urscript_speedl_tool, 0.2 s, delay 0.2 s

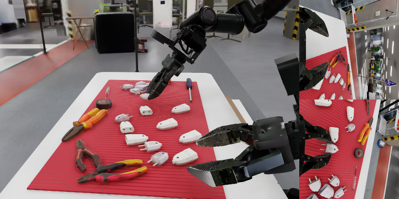R -2 350 945, -60 79 -9, -16 -1 99, 36. L 66 269 414, -88 37 30, 32 0 95, 86. Camera 395, 0 36 93, 100 0 0

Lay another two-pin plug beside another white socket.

speedl(in_tool([-0.018, -0.001, 0.015, 0.00, 0.00, 0.00]), a=5) # right
rq_move(189) # right
speedl(in_tool([0.000, 0.000, 0.000, 0.00, 0.00, 0.00]), a=5) # left
rq_move(23) # left
